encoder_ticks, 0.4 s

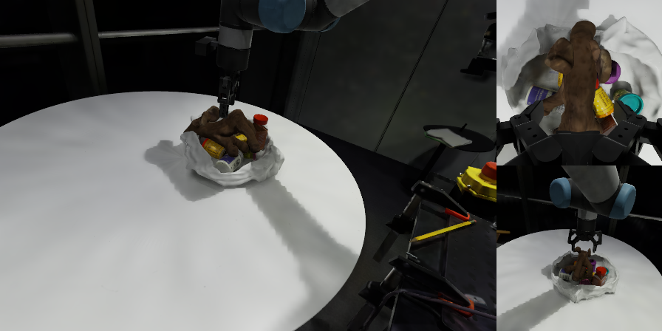R joints -192 -51 86 -126 -90 -43, 701 -16 146, 0 0 -100, 51 -86 0, 85. Camera 280 486 420, 45 -70 -56, -77 -62 15
-140,1472,3030,617,1023,1559,85

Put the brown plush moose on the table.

-139,1520,3042,557,1023,1561,85
